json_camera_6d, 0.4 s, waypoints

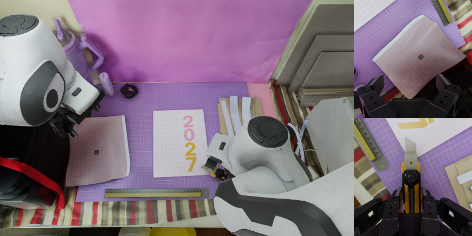R 158 177 700, -1 47 88, 45 -79 42, 29. L -256 9 652, -1 48 88, -52 75 -41, 85. Camera 757, 1 -47 -88
{"right": {"position": [0.158, 0.177, 0.700], "rotation": [-0.894, -0.398, 0.207, 0.449, -0.787, 0.424], "gripper": 0.029}, "left": {"position": [-0.256, 0.009, 0.652], "rotation": [0.856, 0.459, -0.239, -0.517, 0.750, -0.413], "gripper": 0.085}}

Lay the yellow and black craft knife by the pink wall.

{"right": {"position": [0.161, 0.177, 0.694], "rotation": [-0.894, -0.397, 0.206, 0.447, -0.788, 0.424], "gripper": 0.000}, "left": {"position": [-0.256, 0.009, 0.652], "rotation": [0.856, 0.459, -0.240, -0.517, 0.749, -0.414], "gripper": 0.085}}
